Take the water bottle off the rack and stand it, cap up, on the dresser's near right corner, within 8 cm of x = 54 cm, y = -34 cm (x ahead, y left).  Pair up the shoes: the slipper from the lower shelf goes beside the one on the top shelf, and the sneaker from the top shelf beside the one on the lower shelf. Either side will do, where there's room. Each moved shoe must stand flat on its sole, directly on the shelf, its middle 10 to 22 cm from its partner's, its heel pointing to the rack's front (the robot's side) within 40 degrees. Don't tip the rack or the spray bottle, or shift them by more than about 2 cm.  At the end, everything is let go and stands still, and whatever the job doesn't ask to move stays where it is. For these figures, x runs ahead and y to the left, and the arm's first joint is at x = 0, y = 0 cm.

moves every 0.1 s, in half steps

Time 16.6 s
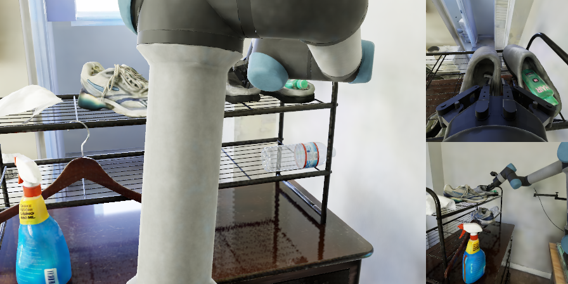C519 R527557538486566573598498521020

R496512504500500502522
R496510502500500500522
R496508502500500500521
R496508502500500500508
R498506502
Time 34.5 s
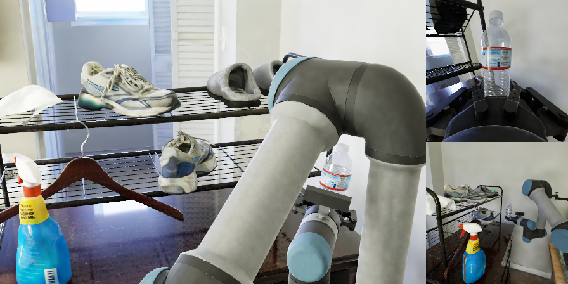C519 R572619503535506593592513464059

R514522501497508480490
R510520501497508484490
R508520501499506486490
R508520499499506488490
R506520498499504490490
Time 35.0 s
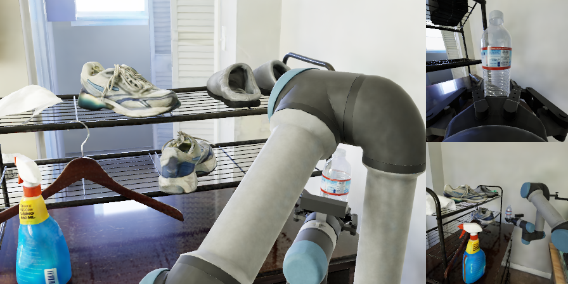C519 R573623503539504592592505460059

R506518498499504490490
R506518500499504492490
R506516500499504492490
R504514500499502492490
R502512500
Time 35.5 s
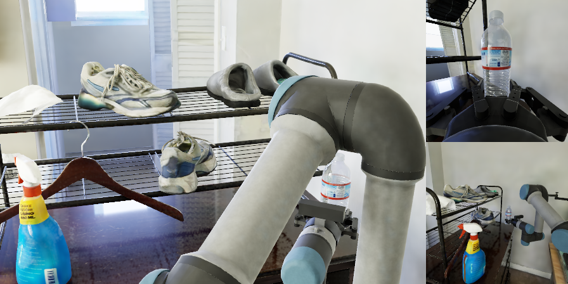C519 R574625503541503591591501459059

R502512500
R500510498
R500510498
R500508498
R500508498
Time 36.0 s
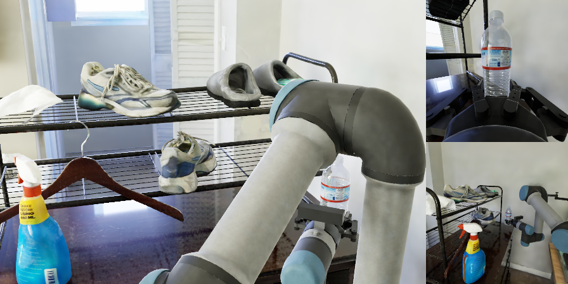C519 R574627503541503591591500459059

R502508500
R502508500
R502508500
R500508500
R500508498
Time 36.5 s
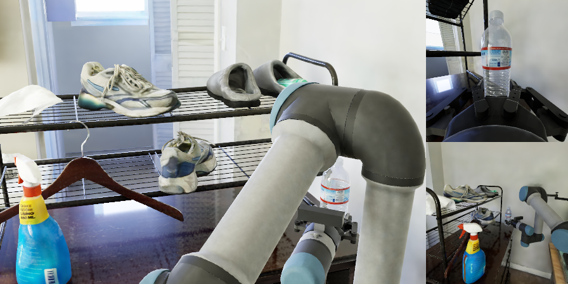C519 R574628503541503591591500459059

R500508498
R500508498
R500506498
R502504500
hold
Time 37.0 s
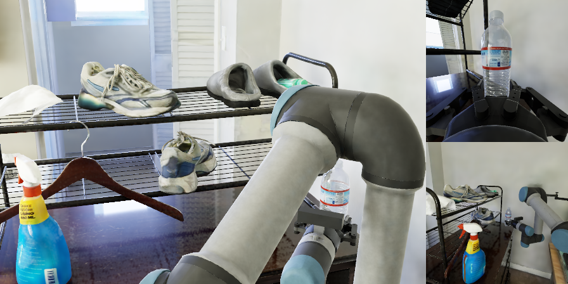C519 R574629503541503591591499459059

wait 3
R500506498
R500512498
R500510498500502500523
R502508500500502500523
R502504500500500500523
R500502500500500500523
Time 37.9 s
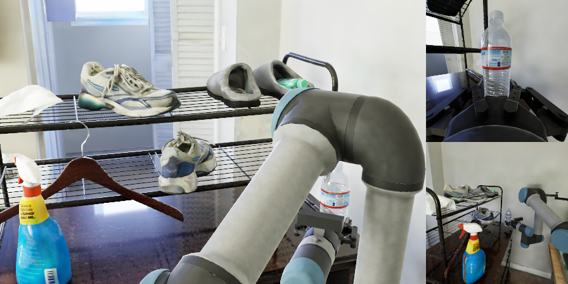C519 R574631503542503591591499458059

R498502500500500500523
R500500500500500500511
hold
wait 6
R497494492490500505500
R491486483481500511500
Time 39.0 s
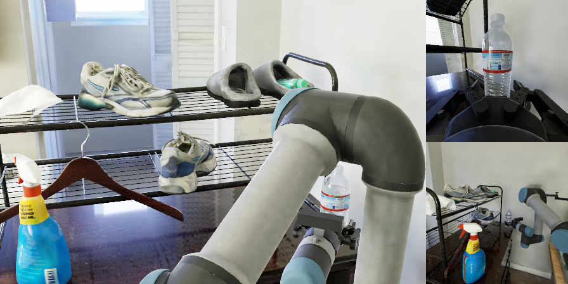C519 R574631503541504591591499459082

R488480475473500514500
R486474469463500517500
R486470467456498521500
R486468467452498523500
R486466467448498522500
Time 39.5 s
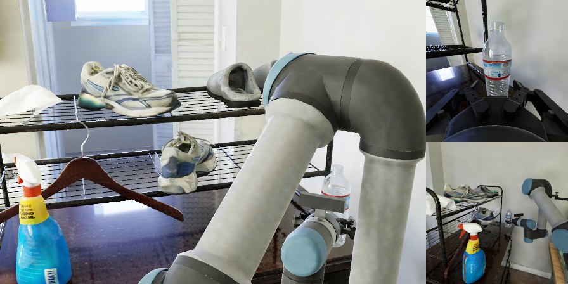C519 R572627499540525588591500459082

R484466465446496524500
R484466465444496524500
R485466463442496526500
R483466463442496526500
R486470467450498523500
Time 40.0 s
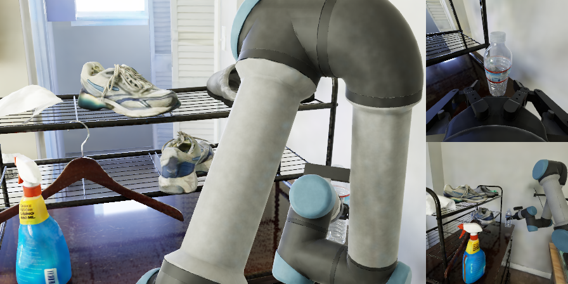C519 R571622495533554577592500461082

R488476471459498517500
R489482479473498512500
R491490485483498507500
R495492492492500503500
R496494496
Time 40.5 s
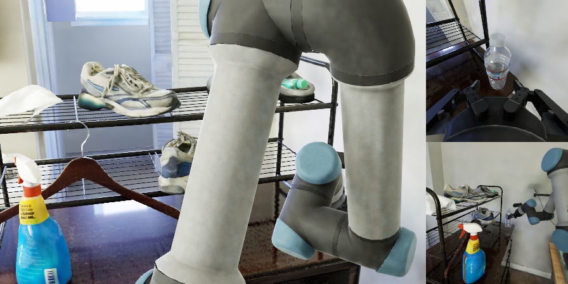C519 R569620492528567569592500462082

R498496498
hold
hold
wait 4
R494488504
R473452512500498498500
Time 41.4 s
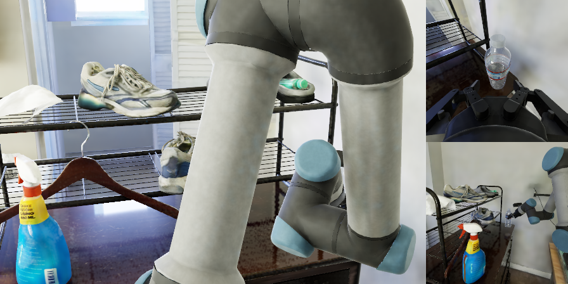C519 R569619492529567569592500461082

R442400520502496496500
R406340522503494492500
R369284513505492490500
R389318506505494492500
R369292487507494492500
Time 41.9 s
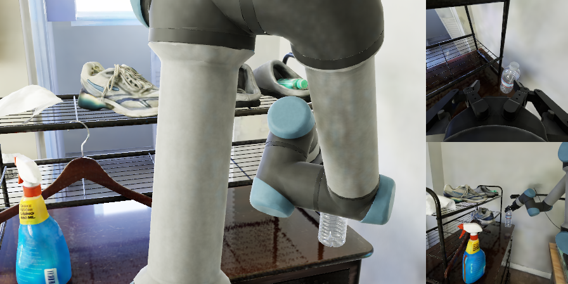C519 R555597494529565570593498464082

R356282464509494493500
R384326466506496494500
R379320450508494495500
R390338440508496495500
R408364444506496494500
